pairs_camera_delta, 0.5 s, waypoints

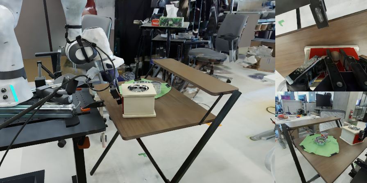R -86 42 1045, 29 88 37, -8 -37 93, 24. Camera 486, 0 -93 -37

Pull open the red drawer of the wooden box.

position x=+16 y=-2 z=+1 rotation rx=+0.1 ry=+0.4 rz=-0.2 grip=-24
